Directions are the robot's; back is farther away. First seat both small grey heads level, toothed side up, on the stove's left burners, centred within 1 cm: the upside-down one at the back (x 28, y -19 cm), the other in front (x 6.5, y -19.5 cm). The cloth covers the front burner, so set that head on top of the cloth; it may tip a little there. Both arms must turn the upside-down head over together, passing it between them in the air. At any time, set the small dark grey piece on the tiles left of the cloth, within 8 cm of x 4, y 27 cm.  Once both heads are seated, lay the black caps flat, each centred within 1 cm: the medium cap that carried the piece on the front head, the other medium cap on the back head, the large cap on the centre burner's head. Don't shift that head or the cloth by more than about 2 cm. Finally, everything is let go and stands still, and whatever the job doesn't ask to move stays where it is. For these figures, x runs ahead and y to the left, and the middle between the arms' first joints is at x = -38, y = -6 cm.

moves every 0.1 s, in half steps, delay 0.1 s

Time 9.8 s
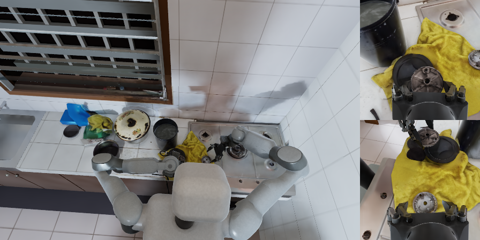C556 R546823386452587491478498598081e621704328 L496823381516587546595500468075e395754345

hold
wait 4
R494490500499504510508 L506490498497500484490
R486482499495508520508 L510480497492498468490
R488480499495512526506 L504474500492496462490
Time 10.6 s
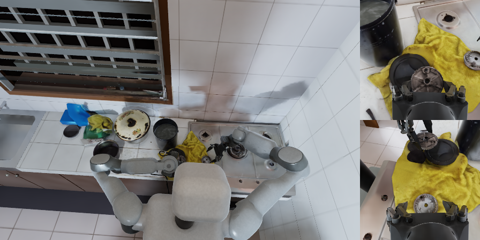C556 R544821386446583490481499598087e623705327 L498821380525586544594488468075e391753341

R488482499495514524500 L506474496490496463490
R490482499495514524500 L506476494490496463490
R488480499495512524500 L506476498490496461490
R490482499495512524500 L504478498490496463490
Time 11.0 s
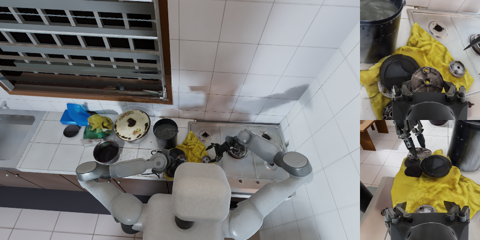C556 R541816385431572493489499599088e627710322 L501815379549579538587460471075e380750329

R488482497495512524500 L504478498490496463490
R488482497495512526500 L506478500490496463490
R490484497493512526500 L504480502490496463490
R490486499493512524500 L504480504490496463490e481506455
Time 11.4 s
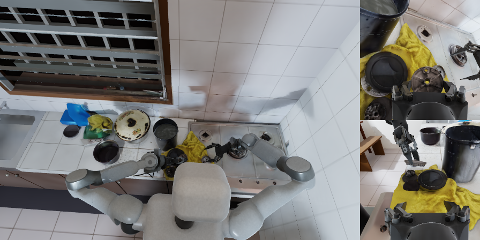C556 R537811385418558497497501600088e630714318 L504810378569564534572435476075e373748318

R490484499495512522500 L504484504490494464490e486510461
R488482497495512524500 L508484504490494464490
R488482495495512524500 L510484505490496463490
R486484493493512524500 L509486510490496463490
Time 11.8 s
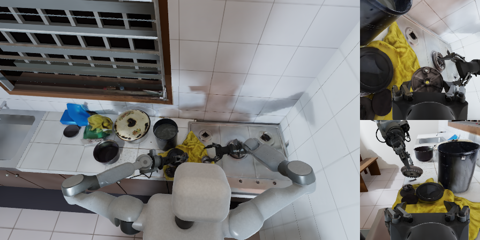C556 R534807385410543503505504600088e632719316 L508805378583545532552416482075e371750312

R486482493493512524500 L509490512488496463490
R486484493493512524500 L511490511488496463490
R486484493495512524500 L515492511490496463490
R486484493495510524500 L515494513490496464490
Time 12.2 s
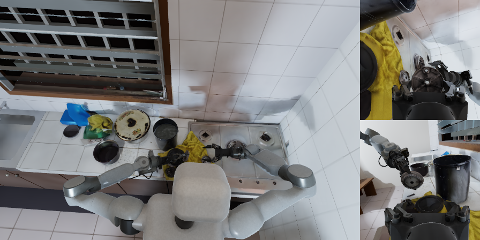C556 R531802385404527510513509599088e634723313 L511800380592522531527404489075e372754312

R486484493493512526500 L515496513488498465490
R486484493493512524500e507538484 L515496513488496463490e526558501
R485486491493510524500e507540482 L517498513488496463490e530564498
R492490496497506516500 L508502508493498478490
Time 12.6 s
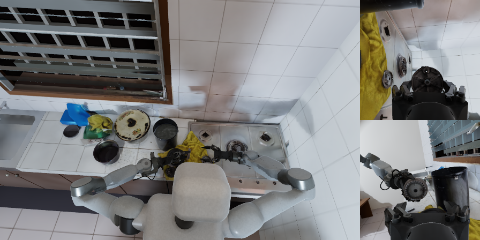C556 R528797384402510517519515597088e635728311 L516797382595499532500400497075e376763313

R492496494497506512500 L505500512495498482490
R492490498497508514500 L507492512495498476490
R490490495495506516500 L512498507493498476490
R494496494496504508500e503524488 L504506504495498488490
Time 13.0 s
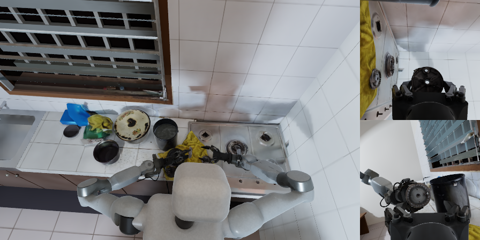C556 R527795384402500522521519596088e635732310 L518795384593486533485401500075e380770314

R494498496498504506500e505526484 L504504504495498488490
R496492498499506510500 L504498506495500484490
R494494496497506512500 L508498506495500482490
R492494496497504512500 L506498508495498482490
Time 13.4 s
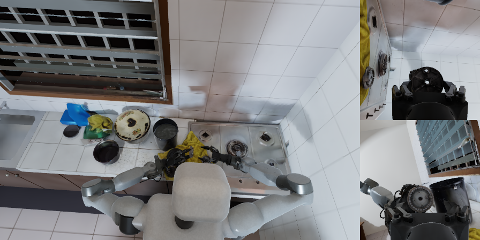C556 R526793384403495525523522595088e636736308 L520794384591477534475403503075e384774314

R494496496499502510500 L504502504495498488490
R496500496e501518490 L500504502
R498504498e503514488
hold
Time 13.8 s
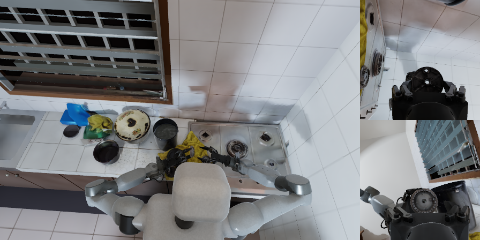C556 R525792384404490526523523595088e636738308 L521794385590474535470405504075e386777315

R502504500
hold
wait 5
R478496505
R458492508
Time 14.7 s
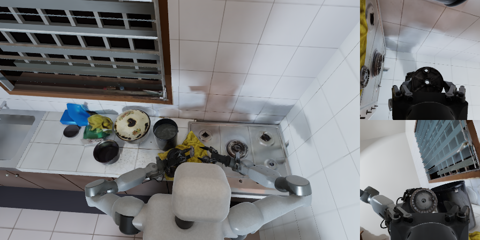C556 R525793385404491527525523594088e635739308 L521794385590473535470405505075e386777315

R448492503
R454496503
R464502502e494524506
R468504500e496526500
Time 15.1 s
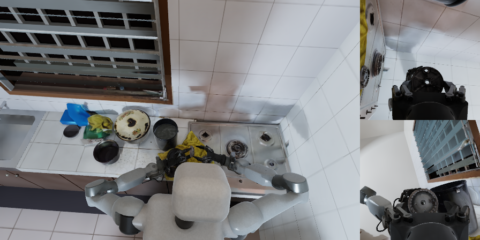C556 R517792386404491526524523594088e634740311 L521794385590473535470405505075e386777315

R482502499498500500460
R490500497498500500460
R496496498500500502460
R498496500500500502460
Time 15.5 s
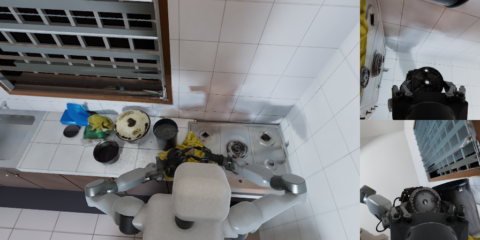C556 R514793386404492526524524594074e634743311 L520794385590473536470405505075e386777315

R498498500500500500460
R498498500500500500460
L502500498500500500516
L502500500500500500516
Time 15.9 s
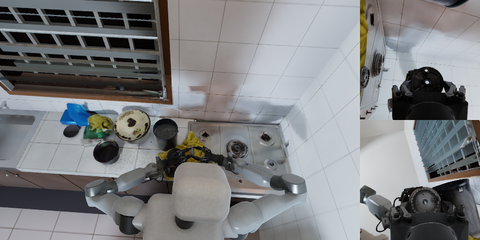C556 R514793386404491527524524594074e634743311 L520794385590473536470405505075e386777315

L502500500500500500513
L500500500500500500505
hold
hold
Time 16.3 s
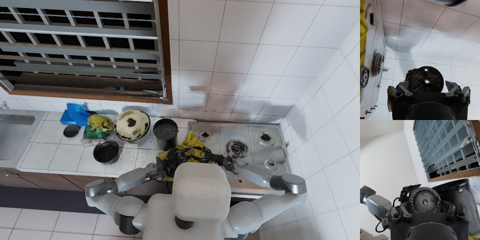C556 R514793386404491527524524594074e634742310 L520794385590473535470405505088e385776314

hold
R516494497 L478508503
R534488494 L458514506
R545494514499498488490 L452520505505502516500
R546504534499498476490 L458516496510504532500
R547502547502498470490e511474483 L460504494514504537500
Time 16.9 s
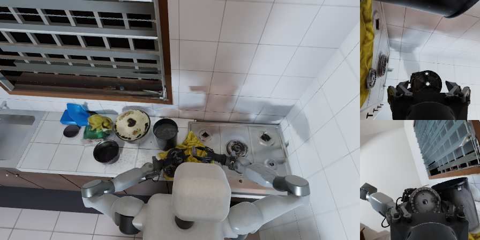C556 R520793387403499524523524594074e636740307 L512798385593482533480402502088e381771312

R547502547502498470490e507478488 L463498490516506537500
R545502552502500470490 L465498490514506537500
R541506550502498470490 L465498492514506537500
R537510552502498472490 L465502490516506535500e473454475
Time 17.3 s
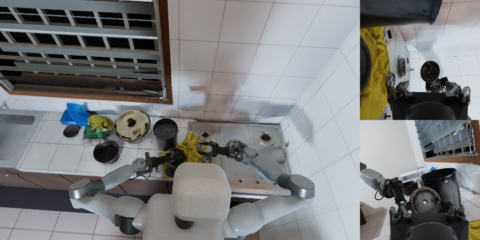C556 R528796395405521522526519595074e636735307 L504801383596506529508401493088e373759309

R533514552500498472490 L467504488516506535500e477458475
R525518549500496470490 L469510486514506537500
R521520549500496470490 L471510484514506537500
R517524549500496470490 L473510483514506535493
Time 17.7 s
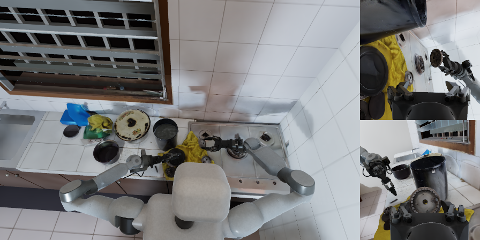C556 R534801404411541520527514595074e634731312 L497804380592529527534408482088e368750305

R515528549498496470490 L473512481514506535493
R513528549498496470490 L477514481514506537492
R511530549500496470490 L479516481514506537495
R509530548500496470490 L481516479514506535493
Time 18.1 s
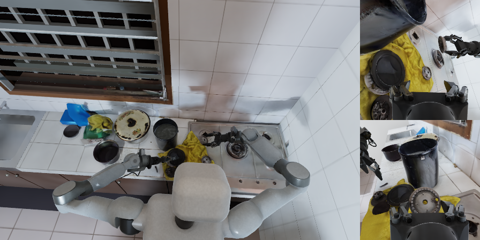C556 R538807413421559517527510596074e630728321 L491809377582550527557422473080e366744302

R511530547500496470490 L481518479514506535495
R511530549498496470490 L483518477514508537494
R511530549498496470490 L483518477514508537500
R509530548498494470490 L483518479514506535493
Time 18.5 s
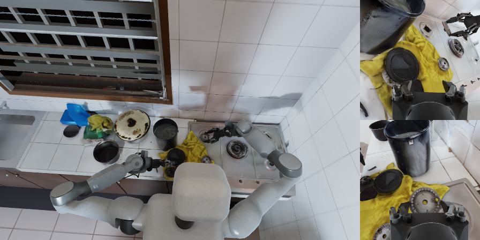C556 R541814422435575514527505596074e622724331 L485815373567568530574444463073e366743302

R509530546498494470490 L485520477514506535495
R509532548500496470490 L487520475514508535495
R509532548500496470490 L487520475512508535500
R504520530499496482490 L495510484507506520500
